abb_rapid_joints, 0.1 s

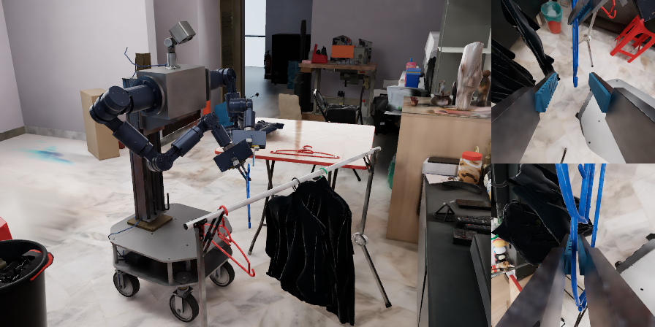R joints 126 -117 30 81 -8 -100 -57, 501 -49 356, 55 10 -83, -72 -46 -53, 7. L joints -101 -94 151 -127 -7 96 -10, 434 73 379, 30 -56 -77, -85 -52 5, 42. Torso joints 493. Base. Head 17 54. Camera 1380 -1580 1073, -47 81 -34, 86 50 0
T_ROB_R: MoveAbsJ [125.6,-116.5,30.2,80.6,-8.4,-99.7,-56.9], vmax, fine, tool0;
T_ROB_R: g_MoveTo 6.8;
T_ROB_L: MoveAbsJ [-101.1,-94.0,151.2,-126.9,-6.8,96.0,-9.6], vmax, fine, tool0;
T_ROB_L: g_MoveTo 41.7;
Set_torso [492.9];
Set_base [0.0,0.0,0.0];
Set_head [16.9,53.8];

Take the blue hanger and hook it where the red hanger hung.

T_ROB_R: MoveAbsJ [125.6,-116.6,30.2,80.7,-8.5,-99.7,-57.0], vmax, fine, tool0;
T_ROB_R: g_MoveTo 0.0;
T_ROB_L: MoveAbsJ [-99.7,-96.6,153.7,-126.2,-1.7,96.5,-8.2], vmax, fine, tool0;
T_ROB_L: g_MoveTo 41.6;
